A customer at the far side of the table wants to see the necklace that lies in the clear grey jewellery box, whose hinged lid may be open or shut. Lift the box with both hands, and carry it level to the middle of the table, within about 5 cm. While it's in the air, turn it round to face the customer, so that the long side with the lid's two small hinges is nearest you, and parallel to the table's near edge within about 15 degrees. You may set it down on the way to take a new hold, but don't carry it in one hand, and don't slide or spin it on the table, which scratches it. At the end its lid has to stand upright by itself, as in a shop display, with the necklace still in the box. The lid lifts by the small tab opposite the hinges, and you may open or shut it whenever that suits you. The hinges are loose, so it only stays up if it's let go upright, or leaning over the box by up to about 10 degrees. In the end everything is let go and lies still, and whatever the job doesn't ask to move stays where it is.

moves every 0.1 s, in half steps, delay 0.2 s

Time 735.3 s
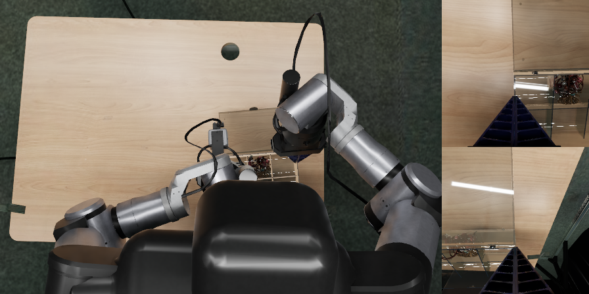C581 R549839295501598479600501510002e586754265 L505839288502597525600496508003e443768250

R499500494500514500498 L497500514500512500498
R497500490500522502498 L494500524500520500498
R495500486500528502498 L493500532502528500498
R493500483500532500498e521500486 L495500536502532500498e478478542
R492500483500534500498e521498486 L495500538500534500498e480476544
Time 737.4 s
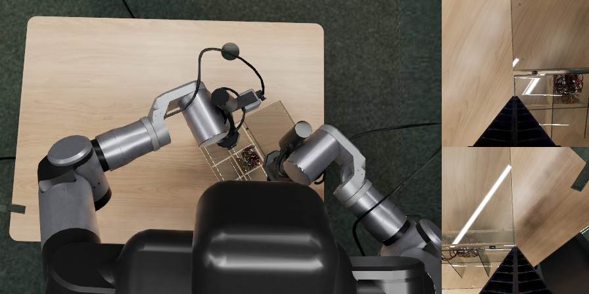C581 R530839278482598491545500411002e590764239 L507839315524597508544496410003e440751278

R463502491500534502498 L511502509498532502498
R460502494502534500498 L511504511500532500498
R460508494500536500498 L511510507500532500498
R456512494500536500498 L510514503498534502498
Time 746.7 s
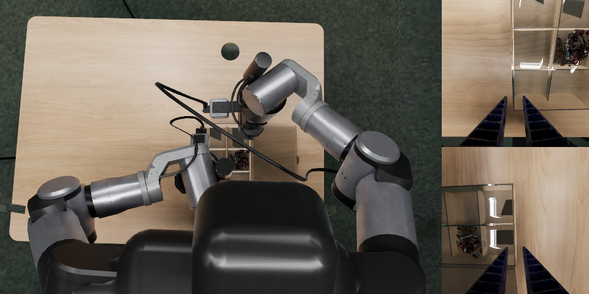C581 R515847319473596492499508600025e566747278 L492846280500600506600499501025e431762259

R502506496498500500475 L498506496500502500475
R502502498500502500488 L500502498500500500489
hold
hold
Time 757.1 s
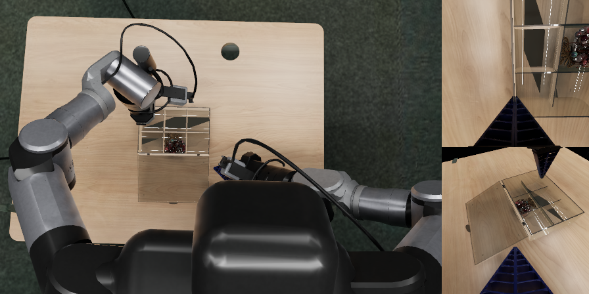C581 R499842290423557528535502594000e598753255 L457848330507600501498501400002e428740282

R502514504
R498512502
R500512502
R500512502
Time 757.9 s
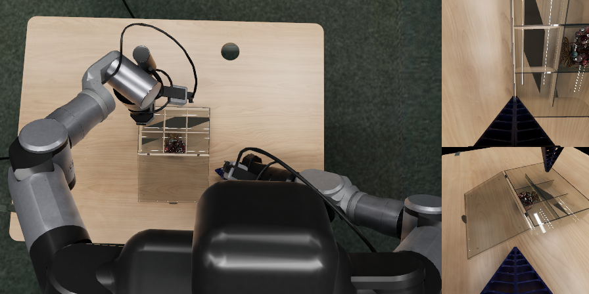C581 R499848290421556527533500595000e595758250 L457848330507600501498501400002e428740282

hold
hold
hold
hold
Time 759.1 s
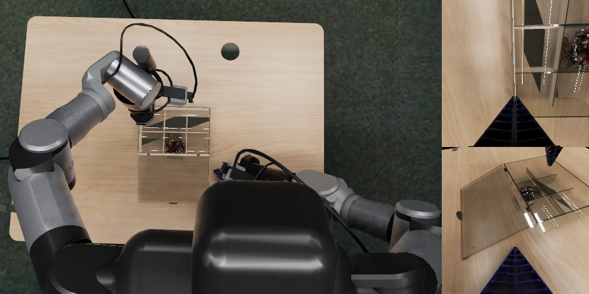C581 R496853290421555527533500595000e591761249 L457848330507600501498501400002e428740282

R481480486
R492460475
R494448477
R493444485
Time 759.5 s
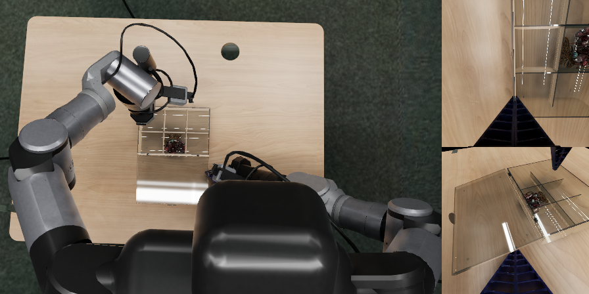C581 R493849288422556528533499594000e591760251 L457848330507600501498501400002e428740282

R496444502
R497444510
R496452522
R497460528
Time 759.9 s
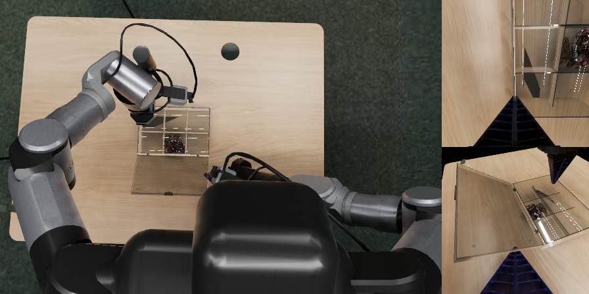C581 R492838288422556528533500594000e596754256 L457848330507600501498501400002e428740282

R499474528
R502484524
R501492514
R501494512
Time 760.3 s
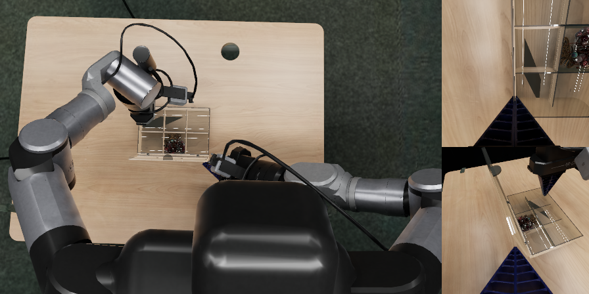C581 R492832293421555527533500594000e597750262 L457848330507600501498501400002e428740282

R501496508
R501498508
R503500508
R503498508
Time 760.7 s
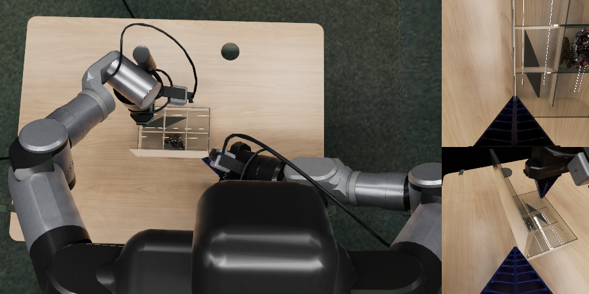C581 R492831296421555527533500595000e597748264 L457848330507600501498501400002e428740282

R502498504
hold
hold
hold
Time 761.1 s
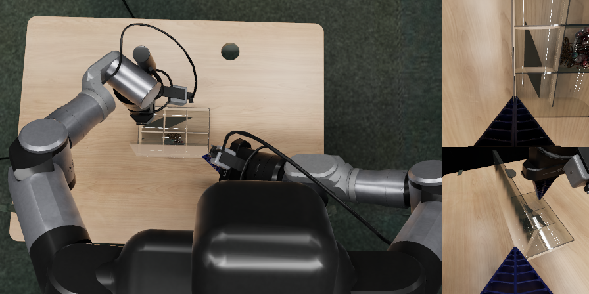C581 R492831297421555527533500595000e597748265 L457848330507600501498501400002e428740282

hold
R502502496 L500502498500500500525
R505500492 L500502498500500500525
R512500483 L502500500500500500516
R516500475
R538494477 L502488502
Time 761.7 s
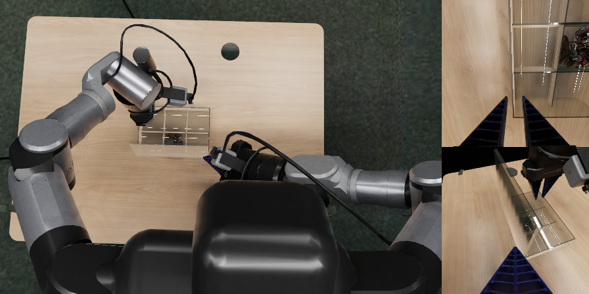C581 R493831295421556527532500595000e599747263 L456849329506600501497501400026e428740282

R556486481 L500478504
R562486484 L498460502
R552484483 L498446500
R539488488 L478444504
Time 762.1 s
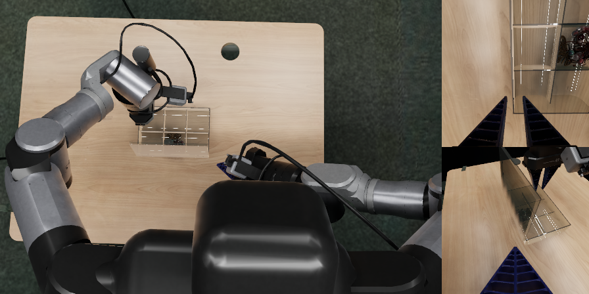C581 R503829290422556527533500595000e606745258 L456845329506600501498501400026e425737282

R523492492 L464452503
R510494497 L470470501
R504496500 L478484502
L472490501e482480498
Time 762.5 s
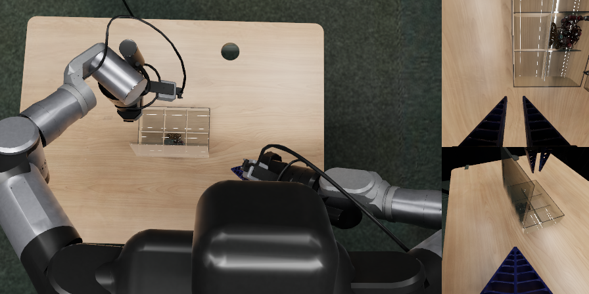C581 R509828289422556527533500595000e611742255 L450836330506600501498501400026e418731282

L466492503e482482498
L474494502
L482494502
L486496501
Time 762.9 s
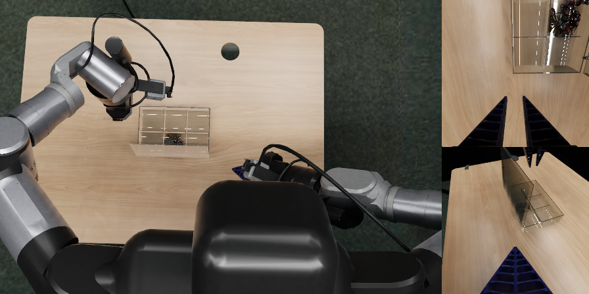C581 R509827289422556527533500595000e612741254 L444834330506600501498501400026e415729281

L490498499
L490498499
L488498499
L488498501
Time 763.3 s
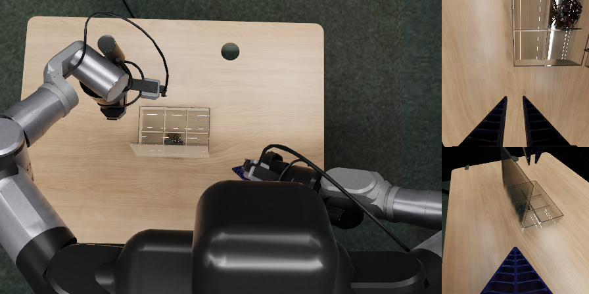C581 R509827289421556527533500595000e612741254 L442833330506600501498501400026e413728280

L490498499
L492498501
L494500499
hold
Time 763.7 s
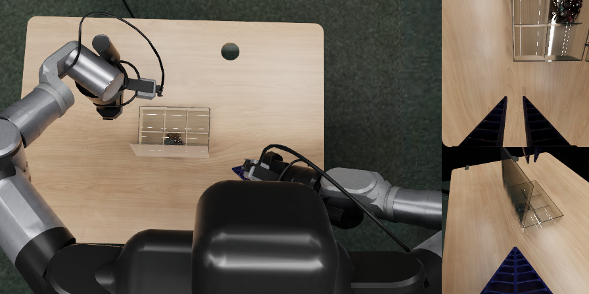C581 R509827289421556527533500595000e612741254 L440833330506600501497501400026e412728280

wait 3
R500500500500500500540
R500500500500500500540
R500500500500500500538
R500500500500500500519
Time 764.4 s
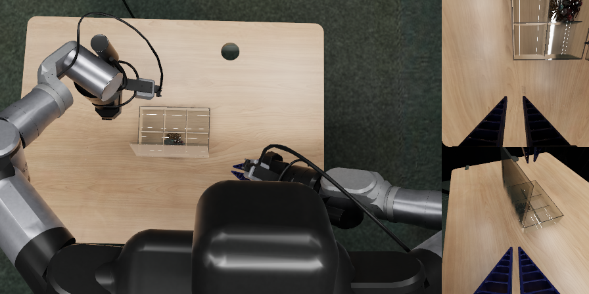C581 R509827289421556527533500595031e612741254 L439833330506600501498501400026e412727280

R500500500500500500507
hold
hold
hold
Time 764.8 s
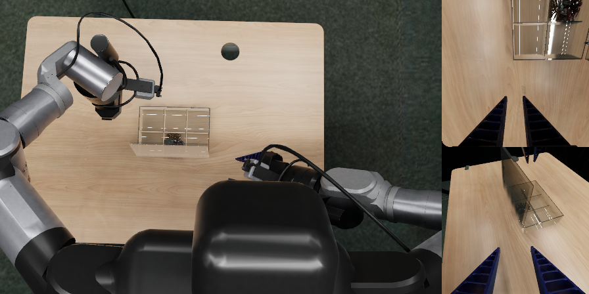C581 R509827289421556527533500595049e612741254 L439833330506600501498501400026e412727280

hold
hold
hold
hold
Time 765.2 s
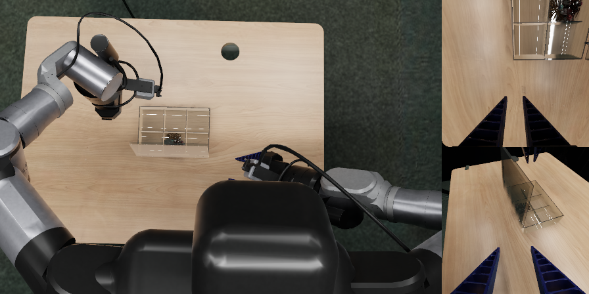C581 R509827289421556527533500595049e612741254 L439833330506600501498501400026e412727280

hold
hold
hold
hold
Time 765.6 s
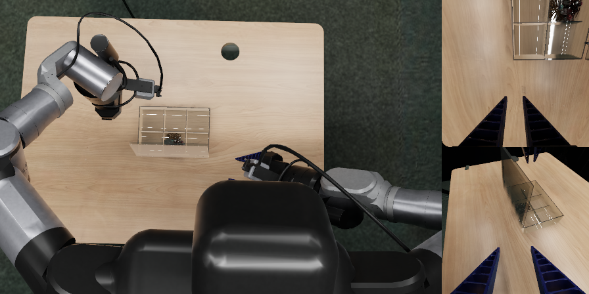C581 R509827289421556527533500595049e612741254 L439833330506600501498501400026e412727280

hold
hold
hold
hold
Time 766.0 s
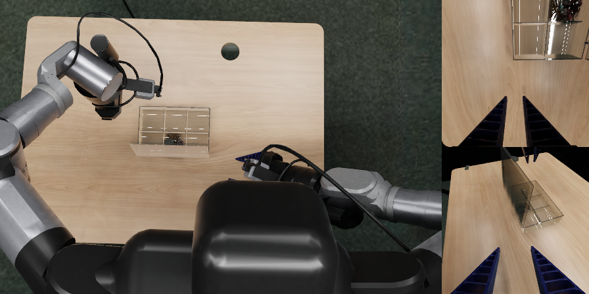C581 R509827289421556527533500595049e612741254 L439833330506600501498501400026e412727280

done
